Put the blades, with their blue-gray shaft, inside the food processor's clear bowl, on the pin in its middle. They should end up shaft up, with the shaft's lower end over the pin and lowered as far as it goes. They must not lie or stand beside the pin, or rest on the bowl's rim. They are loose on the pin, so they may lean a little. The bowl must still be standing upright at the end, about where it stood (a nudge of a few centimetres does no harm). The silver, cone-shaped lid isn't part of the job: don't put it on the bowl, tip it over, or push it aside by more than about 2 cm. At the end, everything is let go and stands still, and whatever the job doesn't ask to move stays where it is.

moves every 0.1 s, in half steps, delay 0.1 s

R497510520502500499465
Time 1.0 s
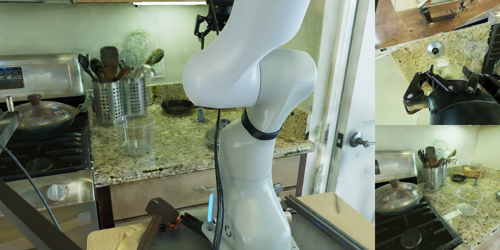C521 R521539505493599508400493493087e533455382

R495522542507498498465
R490536566509498498467
R488546582507498498478
R486552589507498498488
R484550595505496497500
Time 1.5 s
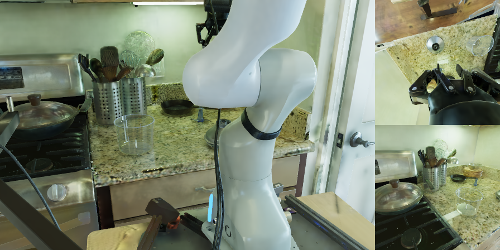C521 R520545514494599513400494493052e532454389

R483548599505496497500
R483546601506496500500
R486534581
R486536581504496499500
R486536583504496499500
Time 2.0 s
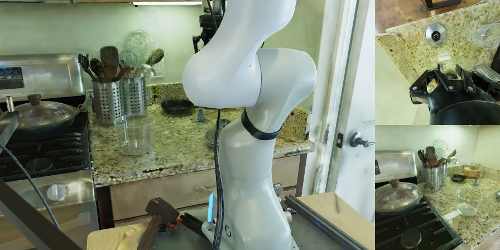C521 R518554528495599516400497492052e529453405

R484542591506496500500
R483534576506496502500
R483540578504496501500
R484544581506496502500
R482548588506496500500
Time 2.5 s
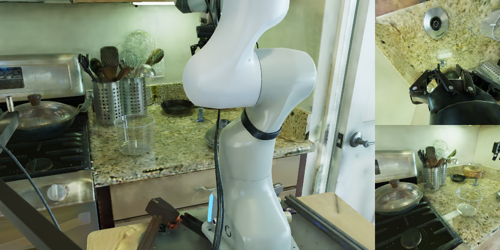C521 R516562541496598519400498491052e527455417

R484540574506496502500
R483546576504496501500
R485550579506496502500
R485556585506496500500
R487546571506496500500
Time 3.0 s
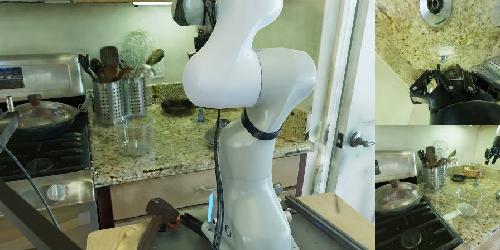C521 R515571552497597522400499491052e524459430

R485552571506496500500
R485558571506496500500
R484564574506496502500
R487554563506496502500
R489552555506496502500
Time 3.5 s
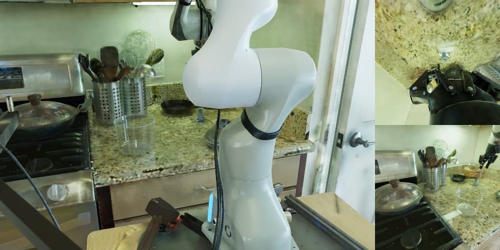C521 R513582562497597525400500490052e522464441

R491548547506496502500
R491542539504496501500
R492538535
R494532531504496501500
R495526528
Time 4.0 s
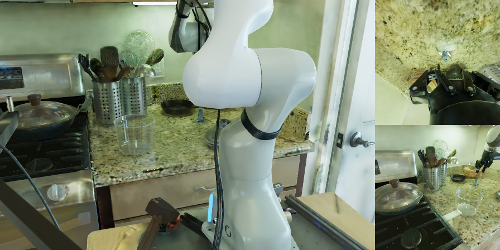C521 R512590567498596527401501489052e520469449

R496522522
R497518518
R496516515
R496516515
R496514515
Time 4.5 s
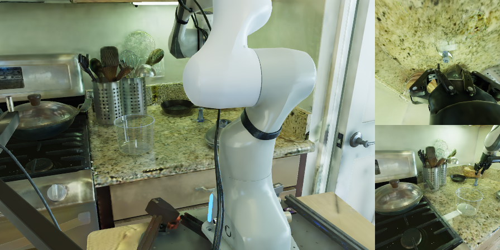C521 R512594568498596528401501489052e519472451

R498510516
R498506514
R498502514
R499500512
R499498512
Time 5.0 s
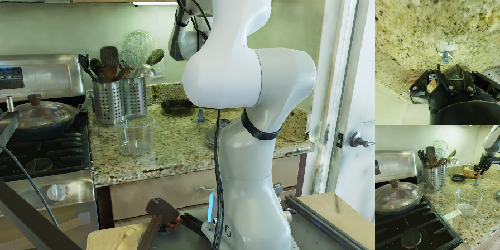C521 R512596569498596528401501489052e519473452

R499498512
R499500510
R500500508
R499502504
hold
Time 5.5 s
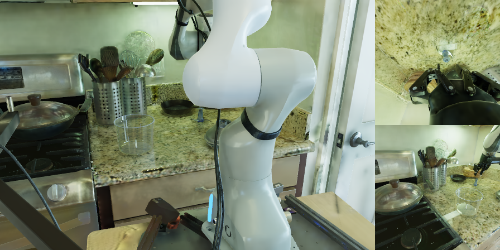C521 R512596570497596528401500488052e519473453

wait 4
R500516500
R499534502
R499532502
R499540502
R499538504
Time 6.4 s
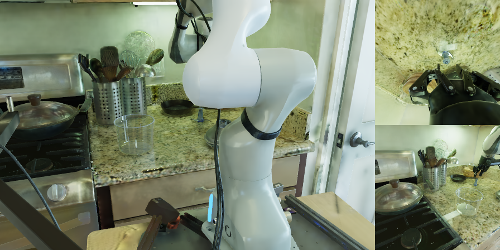C521 R511600570497596528401500488052e519475455

R499536504
R499532504
R501526504
R501522504
R501518504
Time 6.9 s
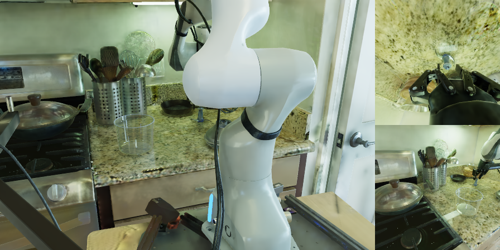C521 R511606570497596528401500488052e519478458

R499518504
R499520502
R499516502
R499510502
R499504502
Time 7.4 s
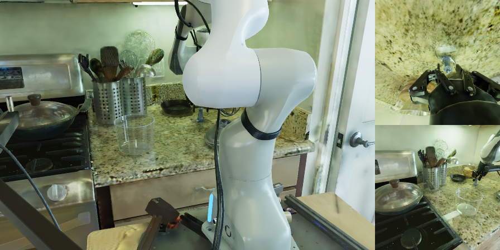C521 R511609571497596528401500488052e519479459

hold
hold
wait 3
R500502500500500500460
R500502500500500500460
R500502500500500500460
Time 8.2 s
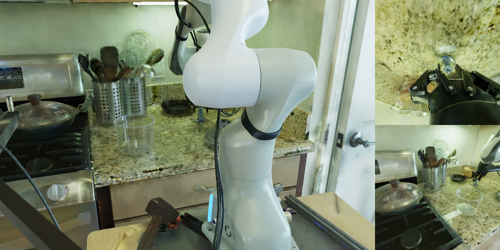C521 R511609571497596528401500488040e519480460

R500500500500500500460
R500500500500500500470
R500500500500500500472
R500500500500500500472
R500500500500500500472
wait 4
R494478492
R488458484
R465428459
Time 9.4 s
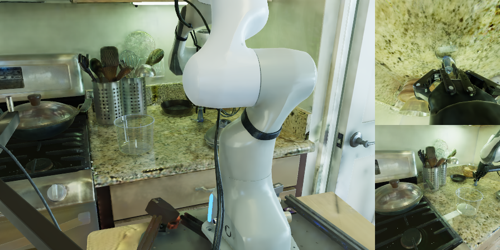C521 R511608571496596529401500488028e518478458

R446404431
R426394397
R446416400494504498490
R446420386495504496490
R458434389495506496490
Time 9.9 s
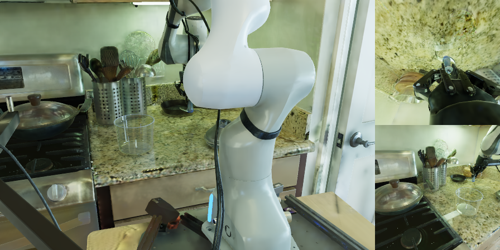C521 R498594563494595530401499486028e516470449

R460440388495506496490
R458444389495506496490
R473456408495506496490
R473458410495506496490
R473458410495506496490
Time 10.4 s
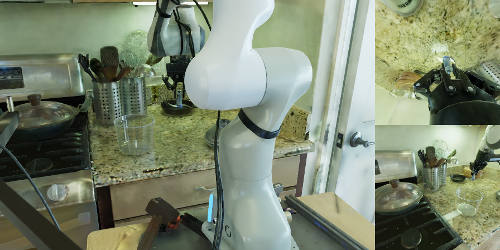C521 R488586550495595530401499486028e515463437

R466456406497504497490
R473462416497504497490
R470462413497506497490
R468462411497506497490
R462462405497506497490
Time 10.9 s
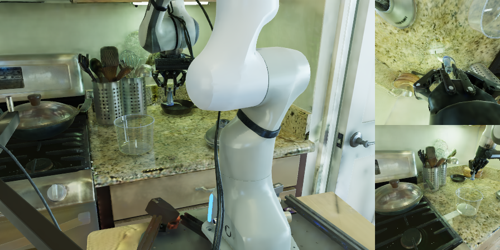C521 R479581540495595530401499486028e516459428

R471468415497506497490
R470470413497506497490
R468470411497506497490
R462470405497506495490
R471474417499504496490
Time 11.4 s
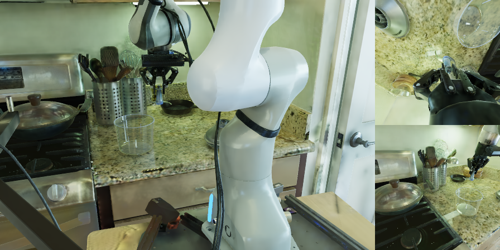C521 R470576528495596529401499486028e518456420

R469478415499504496490
R470482413499506498490
R465484409499506498490
R474486420499506496490
R479490426499506496490
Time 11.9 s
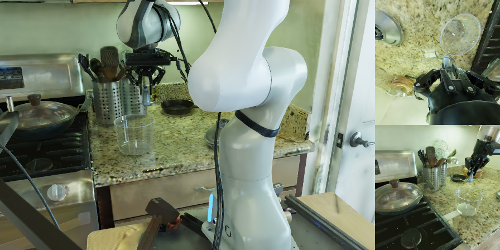C521 R459574516494596528401498485028e519454414

R487496434499506496490
R491500442501506496490
R494500447501506496490
R496500453501506496490
R504496464501506496490
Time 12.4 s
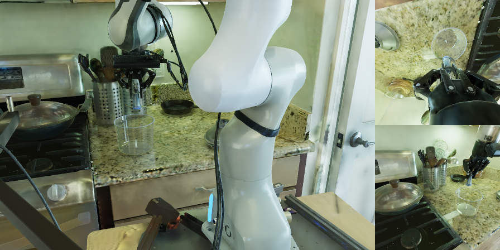C521 R454575508494596528401498485028e519454411

R506498469501506496490
R510500472501506496490
R508502471501506496490
R506504469501506496490
R504506470501504496490
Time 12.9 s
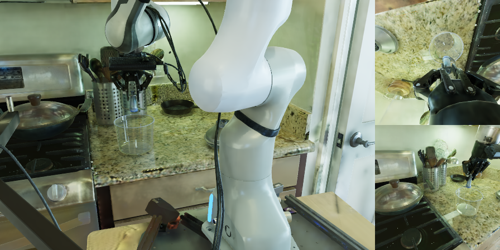C521 R452576506495596527401498486028e519454411

R505504472503504497490
R508502477503504497490
R511500482503506497490
R511498484502506499490
R512498487
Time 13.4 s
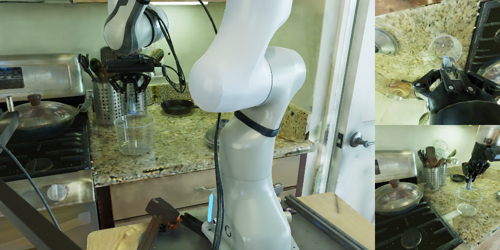C521 R451577504495596527401499486028e519454410

R512498487
R509496488
R509494490
R508494494
R507496498
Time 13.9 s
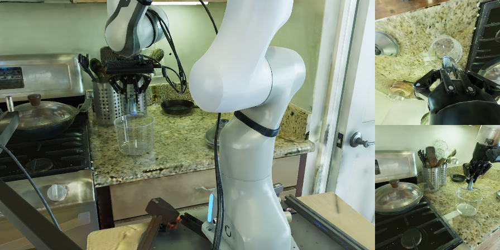C521 R452577502496596528401500488028e520454409

R504498501
hold
hold
hold
hold
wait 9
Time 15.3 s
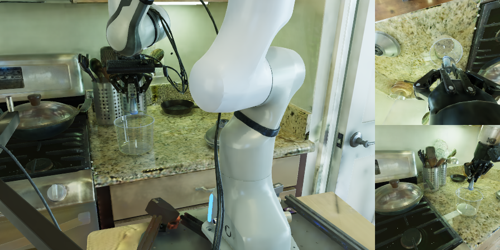C521 R453577502496596529401500488028e520453409

hold
hold
hold
hold
hold
hold
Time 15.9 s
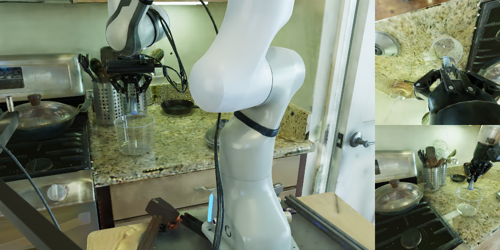C521 R453577502497596529401500489028e519454410

hold
R500524500
R498548499
R498576499
R496596501
R498600501
R499592502
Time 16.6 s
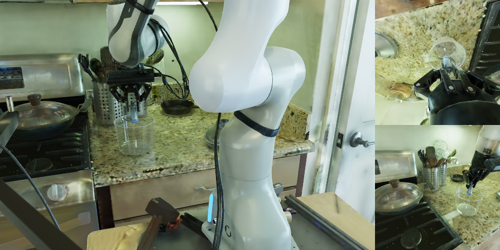C521 R453588502499596528401502487028e516455416

R499566502501502504490
R499548504500502506490
R496536505502504507490
R494522507502504507490
R495524505502504507490
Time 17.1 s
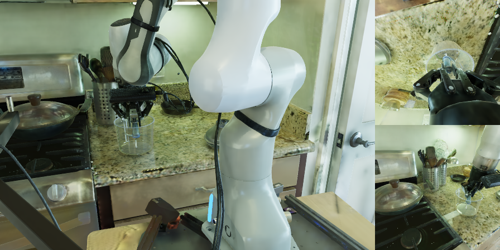C521 R453599502499596527401503487028e511458424

R493524504502502507490
R493520502502502507490
R493520502502502507490
R494520500500504506490
R492520500500504506490
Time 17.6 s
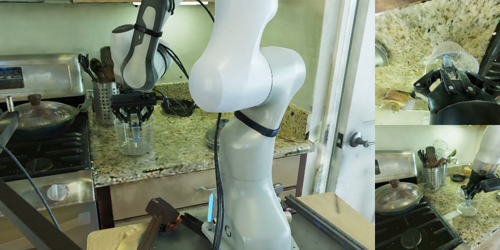C521 R454602502499596528401502487028e509459427

R492520500500502506490
R492522498501502504490
R494516498501502504490
R492510498502502507490
R490504497502502507490
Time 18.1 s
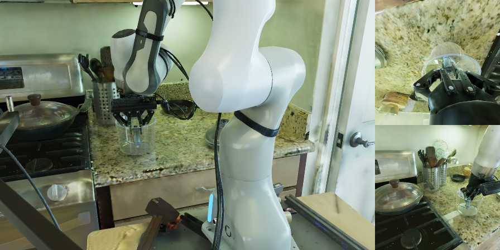C521 R454605503499596528401503487028e508461429

R490502497502502507490
R493502496500504506490
R493502496500504506490
R493502496
R495502495
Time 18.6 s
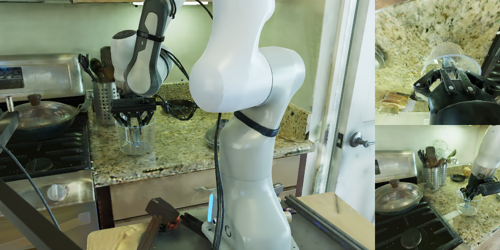C521 R453605503498596528401501488028e507461429

R497502495
R500502494
R502502494
R504502495
R504502495
R504502495
R504502495
R504502495
R504502495
R504502495500498500518
